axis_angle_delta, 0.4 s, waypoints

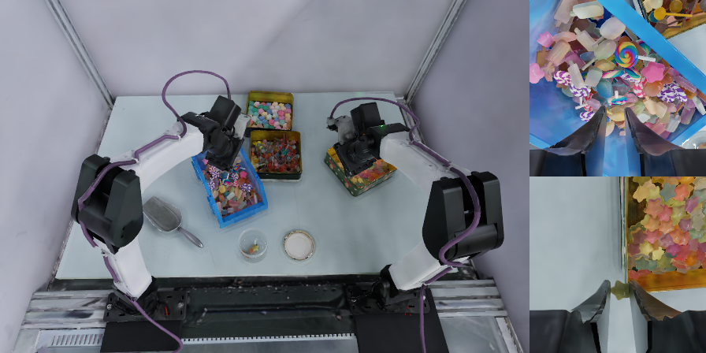R 340 -249 106, 40 11 -91, 46 -88 9, 17. L 354 107 120, 38 -17 -91, -44 -90 -2, 15. Camera -142 16 859, 53 -2 -85, -3 -100 1

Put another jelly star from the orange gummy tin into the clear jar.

right position: -3.8 4.9 1.0; rotation: 0.03 0.03 1.00 16.9; gripper: 0.0
left position: 0.8 -0.4 0.0; rotation: -0.73 0.06 -0.68 1.9; gripper: 1.4
